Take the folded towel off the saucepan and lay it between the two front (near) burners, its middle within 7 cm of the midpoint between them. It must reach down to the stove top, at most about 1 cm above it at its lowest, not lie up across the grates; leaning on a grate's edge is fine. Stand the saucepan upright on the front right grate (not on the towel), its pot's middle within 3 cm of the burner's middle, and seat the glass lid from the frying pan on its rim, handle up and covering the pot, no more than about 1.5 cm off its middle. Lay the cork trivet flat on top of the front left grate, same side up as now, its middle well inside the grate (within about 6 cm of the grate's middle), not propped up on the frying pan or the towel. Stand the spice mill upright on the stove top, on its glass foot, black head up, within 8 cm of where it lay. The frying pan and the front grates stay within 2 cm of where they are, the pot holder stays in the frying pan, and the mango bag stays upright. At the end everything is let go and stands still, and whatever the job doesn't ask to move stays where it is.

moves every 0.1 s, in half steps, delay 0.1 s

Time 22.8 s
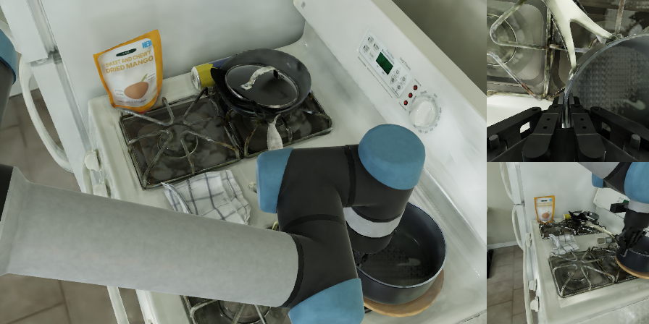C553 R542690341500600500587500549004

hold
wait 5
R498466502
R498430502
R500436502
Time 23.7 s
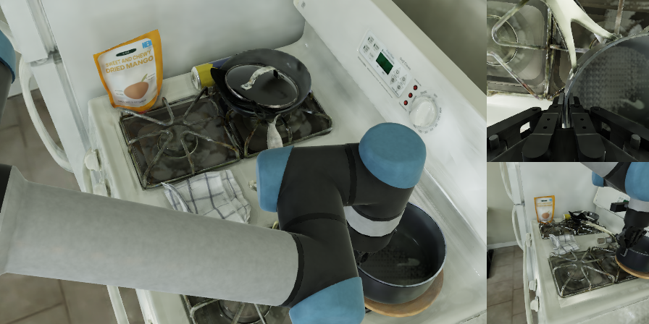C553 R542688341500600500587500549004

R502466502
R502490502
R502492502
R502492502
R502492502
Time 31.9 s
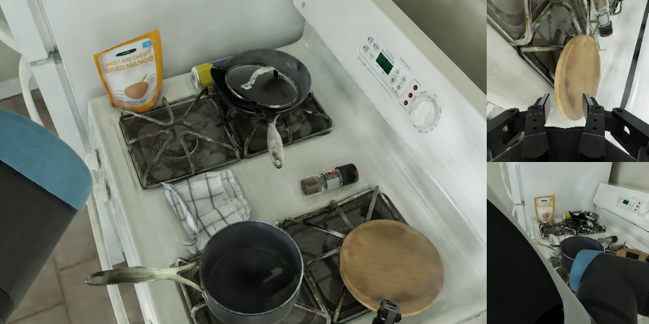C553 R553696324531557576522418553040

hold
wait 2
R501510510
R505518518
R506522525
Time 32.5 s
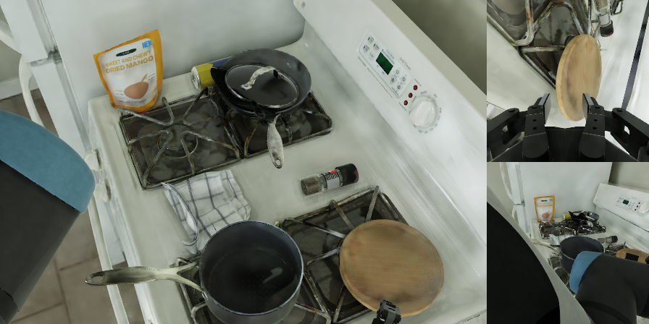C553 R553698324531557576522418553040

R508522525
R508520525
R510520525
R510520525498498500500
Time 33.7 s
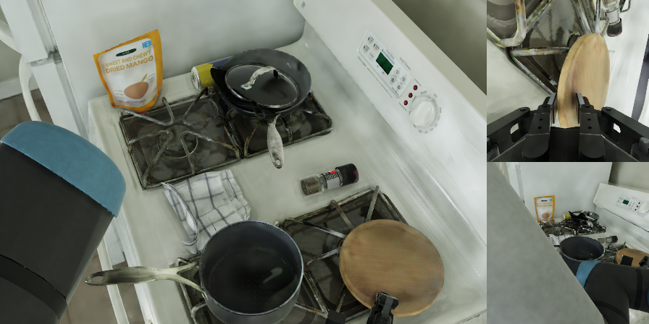C553 R556705332531557576522418553023

R500500502500500500478
R500500502500500500478
hold
hold
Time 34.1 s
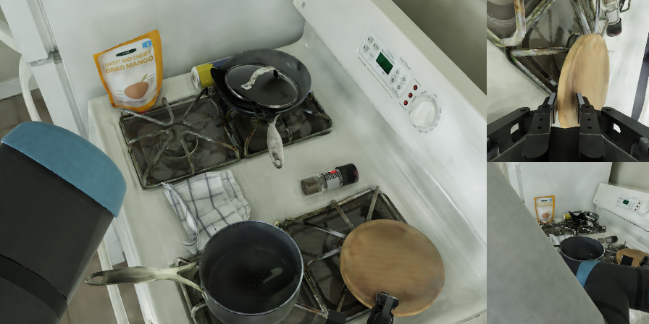C553 R556705332531557576522418553023

hold
hold
R501456508
R505410514
R509374521
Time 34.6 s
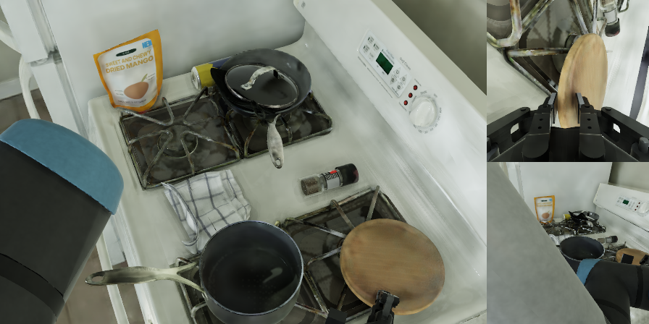C553 R556701333531557576522418553021

R511370519500498500481
R472388526500506498483
R434404531500512496486
R403420537502518496488
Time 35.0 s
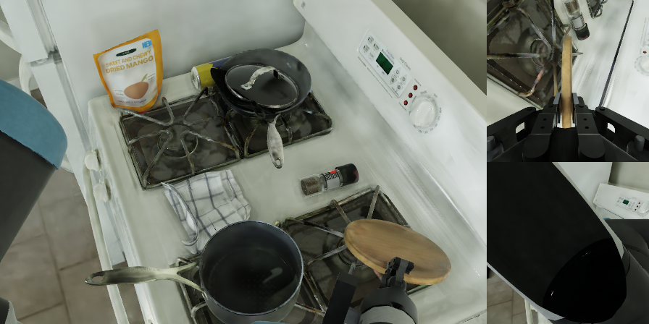C553 R554681337532557576523418552012

R405418537502518496488
R403420537504518496488
R403420537502518496490
R403420537504518496490
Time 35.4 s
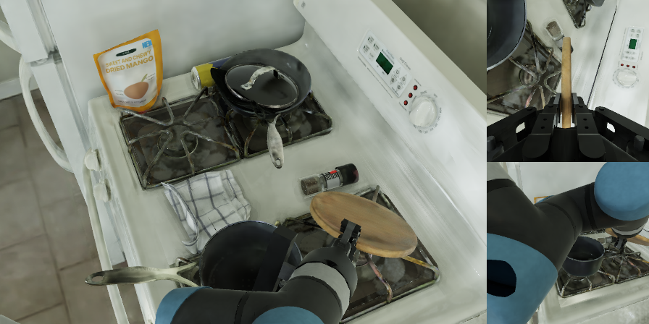C553 R536668344541556572528417548012

R403420537502518496490
R401422537502518494490
R401422537502516494490
R401422539504518494490
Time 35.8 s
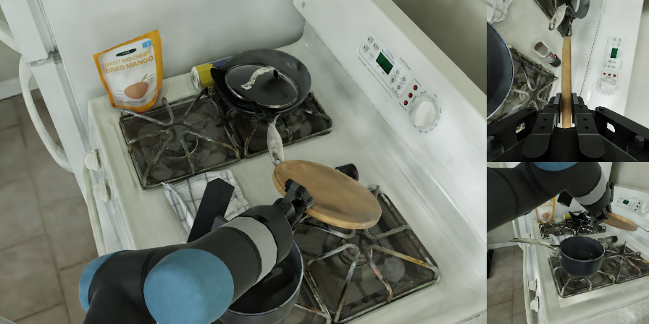C553 R518655351550554568532416543012

R403422537504518496490
R401422537502518496490
R401422537502516496490
R436448526502510496490
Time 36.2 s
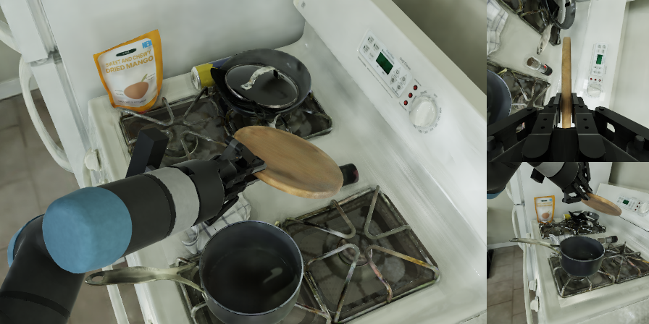C553 R501642357558551563535414537012

R471476512
R498496500
R498496500
R498496500
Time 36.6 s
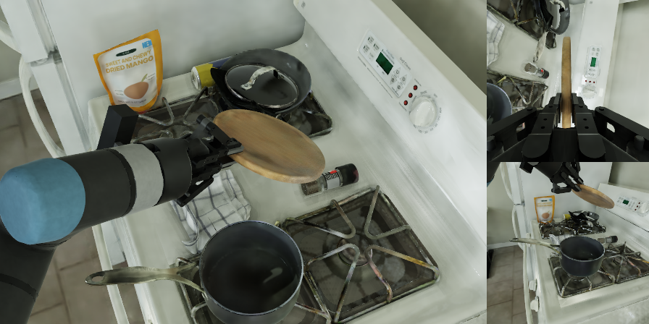C553 R495637360561550561536414535012

R498496500
R500496500
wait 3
R497504508
R492522533498500502490
R479548571494498506490
R464574608491498507490
R443592632492498505490
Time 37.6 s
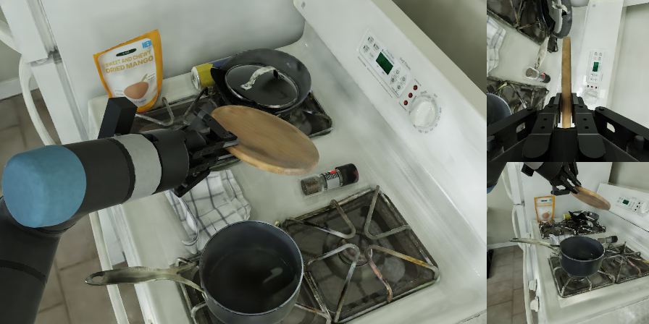C553 R493642367560552561536415538012

R421600649496500504490
R397600653
R377594646500502500490
R362586631502502498490
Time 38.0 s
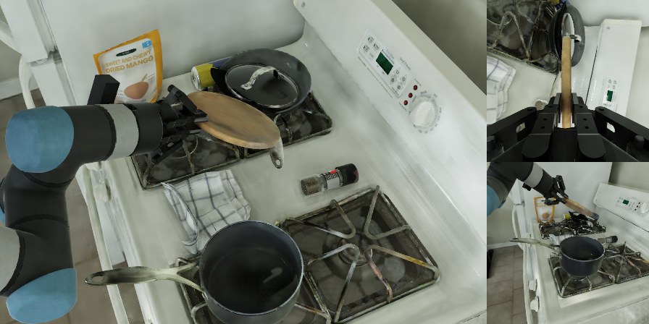C553 R478658394559555559537416540012

R360574608504502496490
R372560583506500498490
R396544557506500498490
R432528531
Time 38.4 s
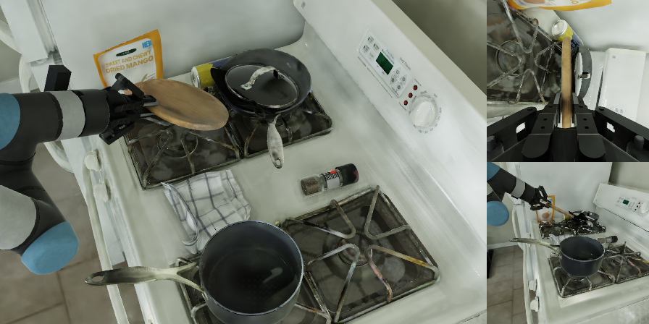C553 R454670413561551561535414537012

R467516512
R490510501
R498508500
R498506500
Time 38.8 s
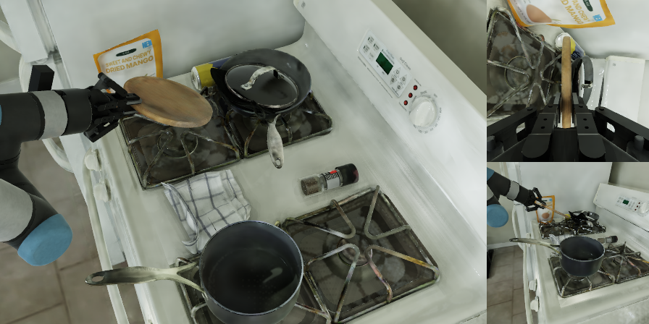C553 R448672415561550561535413536012

R498506500
R498506500
R498504500
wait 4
R504512502
R506524506502502500490
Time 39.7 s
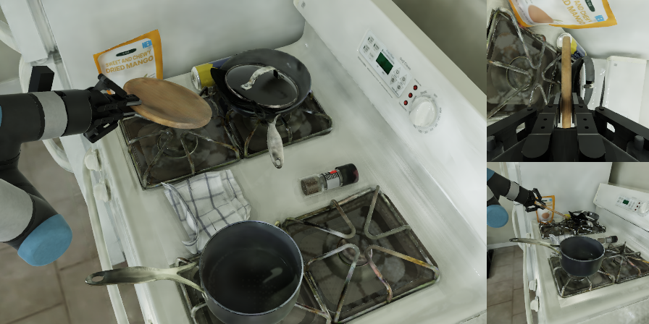C553 R448673415561551561536414536012

R507532509
R509530509
R509528509
R511528509
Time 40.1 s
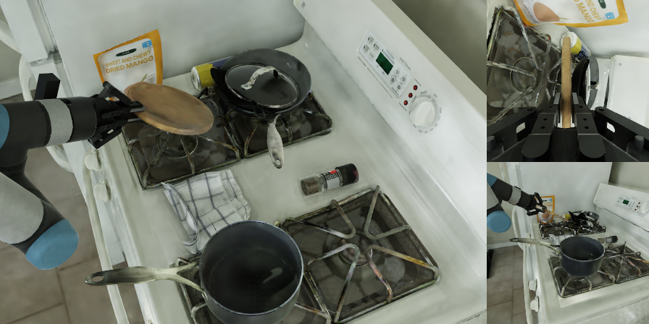C553 R449679416561550561536414535012

R511528511
R511528511
R510516507
R502516500
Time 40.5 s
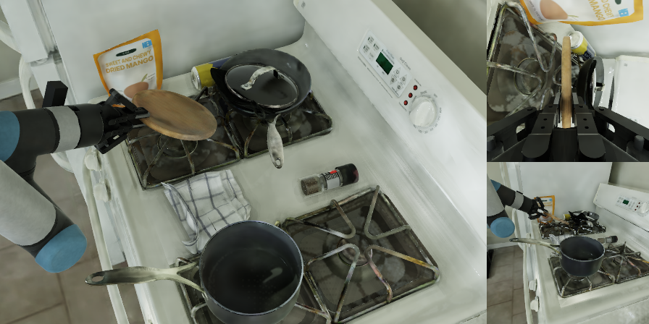C553 R450684418561550561536414535012

R496518496
R493528491
R493530491
R491532489
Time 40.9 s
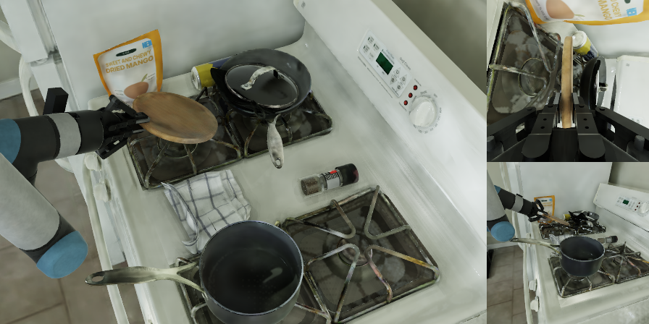C553 R450687417562550561536413535013

R494524494
R494526494
R494530494
R495538492
